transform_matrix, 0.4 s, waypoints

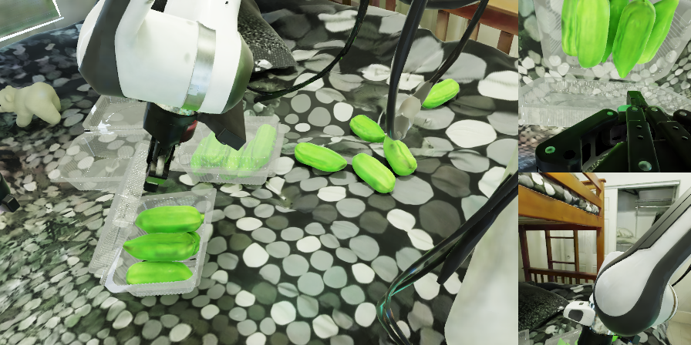R 273 468 210, -10 42 -90, -98 -21 1, 0. Camera -250 176 724, 72 16 -67, 13 -99 -10
matrix: 0.181 -0.978 -0.100 0.273 -0.884 -0.207 0.419 0.468 -0.431 0.012 -0.902 0.210; gripper: 0.000

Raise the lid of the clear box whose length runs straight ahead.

matrix: 0.134 -0.975 -0.178 0.271 -0.948 -0.179 0.264 0.524 -0.290 0.133 -0.948 0.231
